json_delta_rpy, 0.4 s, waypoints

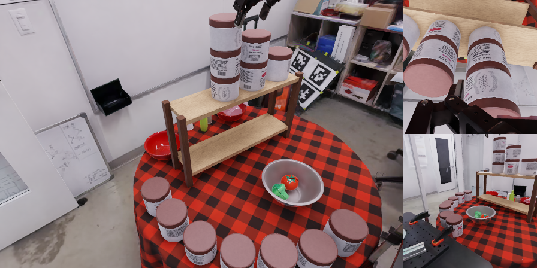R 697 -36 548, 39 -2 -92, 6 100 0, 88. Camera 294 493 720, 59 -50 -63, -68 -73 -5

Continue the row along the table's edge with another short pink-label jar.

{"arm": {"position": {"x": 47.0, "y": -3.4, "z": -39.1}, "rotation": {"roll": 0.2, "pitch": 0.0, "yaw": -0.4}}}
